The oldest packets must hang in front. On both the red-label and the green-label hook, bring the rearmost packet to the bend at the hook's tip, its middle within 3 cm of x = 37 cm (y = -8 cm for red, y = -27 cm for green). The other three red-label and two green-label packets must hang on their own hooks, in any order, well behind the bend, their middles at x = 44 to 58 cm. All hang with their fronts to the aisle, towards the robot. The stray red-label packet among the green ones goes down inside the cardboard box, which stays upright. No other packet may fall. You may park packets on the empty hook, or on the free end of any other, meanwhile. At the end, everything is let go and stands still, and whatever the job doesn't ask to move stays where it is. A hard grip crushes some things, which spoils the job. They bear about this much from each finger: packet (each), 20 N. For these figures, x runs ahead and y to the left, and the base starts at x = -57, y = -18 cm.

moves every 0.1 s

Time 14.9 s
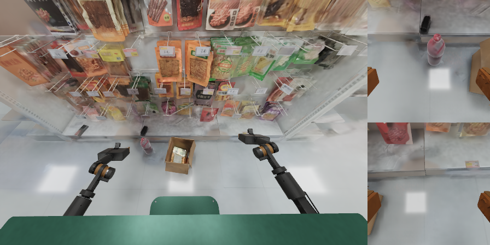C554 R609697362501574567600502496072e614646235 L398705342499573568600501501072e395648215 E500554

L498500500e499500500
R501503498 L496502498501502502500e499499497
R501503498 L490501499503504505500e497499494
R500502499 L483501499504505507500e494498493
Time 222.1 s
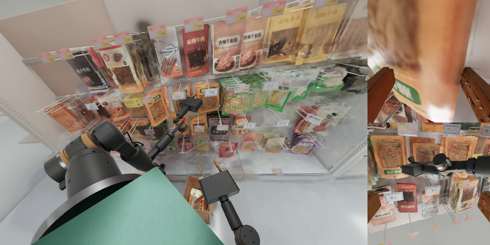C539 R507638339475495597403501475072e527633192 L511610465559491580419500559047e429637343 E549543

L492503489
L492503489
L491503489
L491503489
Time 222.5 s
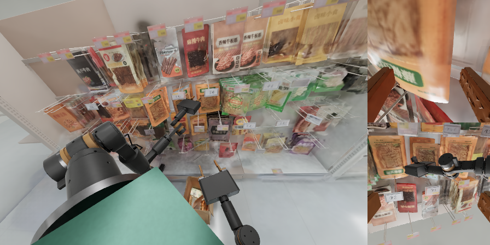C539 R507638339475495597403501475072e527633192 L508611460559491580419500559047e425639339 E549543

L494502492
L495501492
L493501490
L492502489
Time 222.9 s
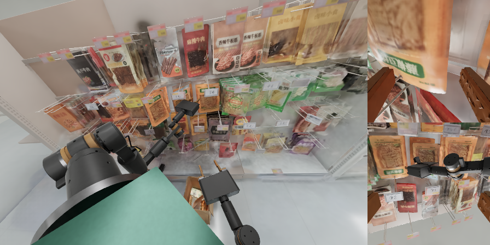C539 R507638339475495597403501475072e527633192 L504611455559491580419500559047e421641336 E549543

L492501489
L492501489
L492502490
L494502492
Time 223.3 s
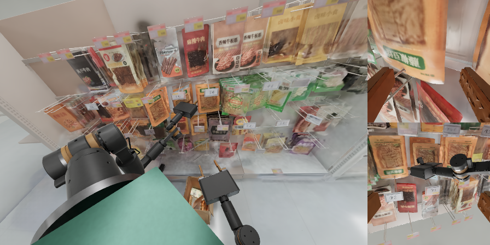C539 R507638339475495597403501475072e527633192 L501611451559491580419500559047e416642332 E549543

L487490482
L478479470
L486488480
L497499496
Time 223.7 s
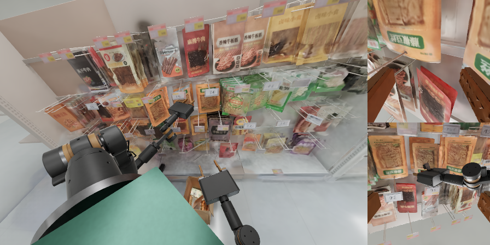C539 R507638339474495597403501474072e527633192 L495605443559491580419500559047e407641330 E549543

hold
hold
hold
L497503499e500501496
L489509496500501499500e492501489
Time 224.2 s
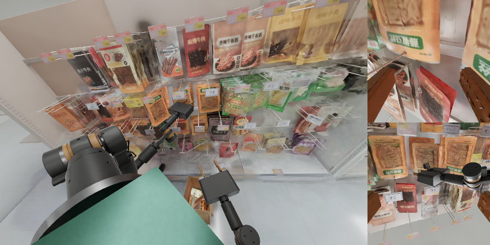C539 R509642338474495597403501474072e530636191 L496610442559490580419500559047e408645327 E549543

L477515492499502499500e481500482
L465523488499503499500e472498473
L457525483499504498500e466496467
L447526477498504499500e459491461
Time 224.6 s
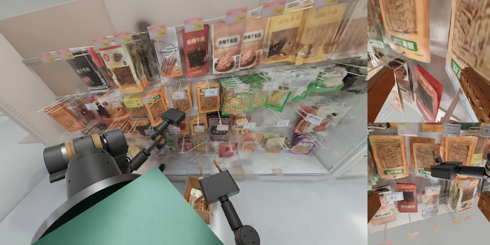C539 R507638339475495597403501475072e527633192 L479614436563489577423503564047e394640317 E549543

L441521471499505500500e456486457
L437517467500505500500e455480455
L438512462500506501500e456475456
L442503459500507502500e459471458
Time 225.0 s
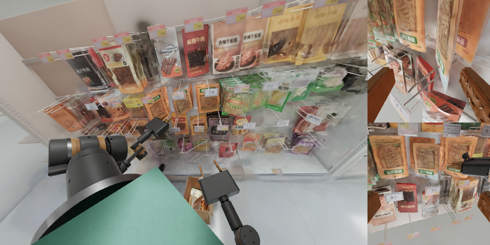C539 R507638339475495597403501475072e527633192 L454619421571488570430503571047e376631299 E549543

L446497457500508502500e461467461
L452491459501508503500e466466465
L461489463500507503500e473468471
L469490468500506503500e478471476
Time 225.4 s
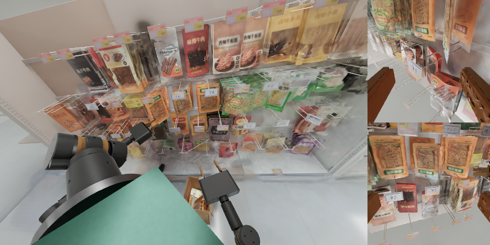C539 R507638339475495597403501475072e527633192 L435614404579489561439501579047e363618285 E549543

L478492476500505503500e484477483
L488495486500503502500e491486490
L495498495e497495496
hold
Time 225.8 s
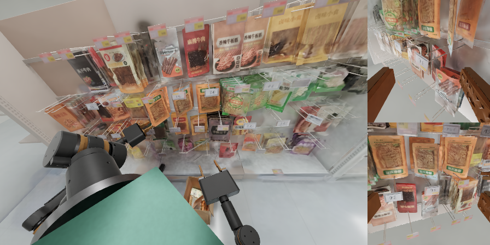C539 R507638339475495597403501475072e527633192 L431612399581491557442499582047e359613281 E549543

hold
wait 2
L497502504e499501504
L490507516499501500500e496502516
L481512531e493502531
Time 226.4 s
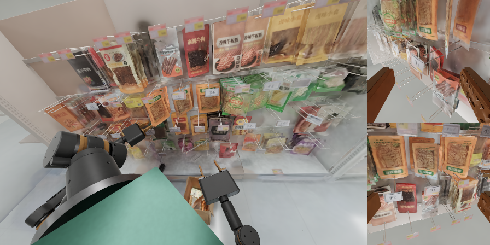C539 R507638339475495597403501475072e527633192 L427615403582492557443500582047e358613286 E549543

L473510543499501501500e492501543
L468504550e492499549
L465496554e494496551
L467489550501499500500e496494547
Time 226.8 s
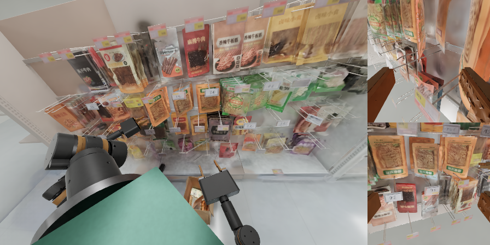C539 R509642338474495596403501474072e530636191 L415620423582493557443501582047e357616304 E549543

L473486540502498499500e498494537
L484489524e499496523
L495495509e500498509
L499498502
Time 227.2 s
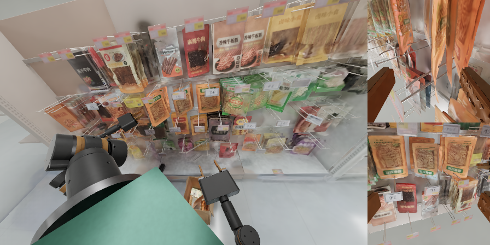C539 R507638339475495597403501475072e527633192 L408612433581491557442500582047e355611314 E549543

hold
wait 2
L506500501500497500500
L512500501501494500500
L513499501501493500500
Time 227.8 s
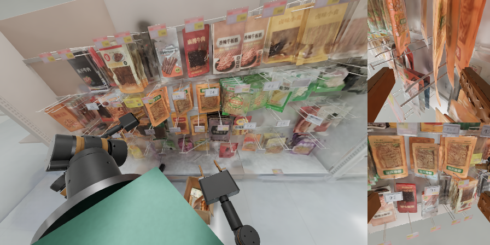C539 R507638339475495597403501475072e527633192 L411612434578491562437499578047e356613312 E549543

L513499502500493500500
L512499501500494499500
L510499503
L510498507
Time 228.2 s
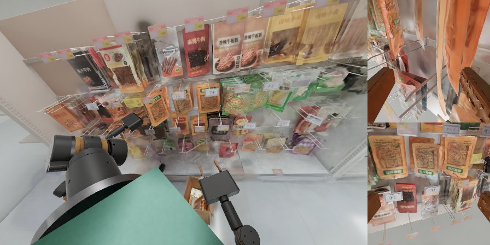C539 R507638339475495597403501475072e527633192 L415612434573490568432500573047e359617308 E549543

L510499508
L509499507
L507499507
L507498506
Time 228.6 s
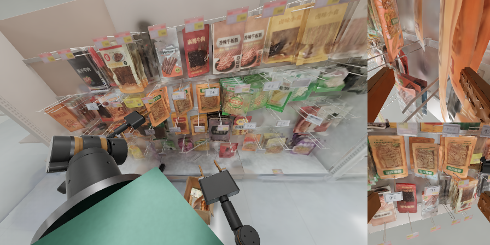C539 R507638339475495597403501475072e527633192 L419611438573490567432500573047e360618312 E549543

L507498505
L506499505
L505499505
L504500504
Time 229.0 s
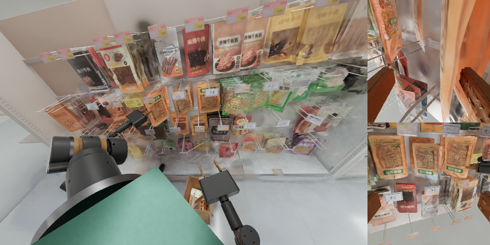C539 R507638339475495597403501475072e527633192 L421611440573490567432500574047e361618314 E549543

L503499502
L502499503500500500492
L502500504500500500492
L501500503
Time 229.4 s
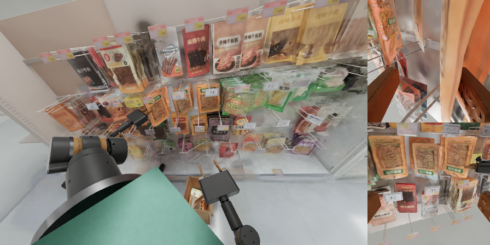C539 R507638339475495597403501475072e527633192 L422611441573490567432500574041e361618316 E549543

L500500503500500500490
L500499503500500500490
L500499503500500500495
L500500503
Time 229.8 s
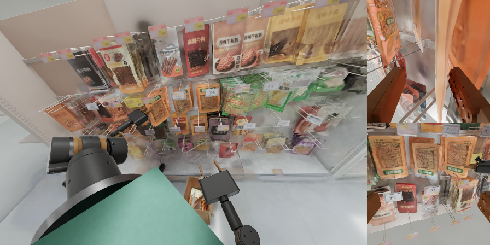C539 R507638339475495597403501475072e527633192 L422610443573490567432500574032e361618317 E549543

L500500503500500500490
L500500502500500501491
L500499502
L500499502
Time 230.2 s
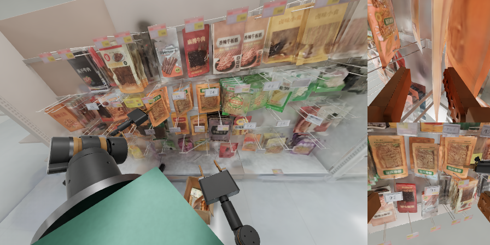C539 R507638339475495597403501475072e527633192 L422610444573490567432499574023e361618318 E549543

L500500502
L500500502
L500500502500500500490
L500500502500500500490
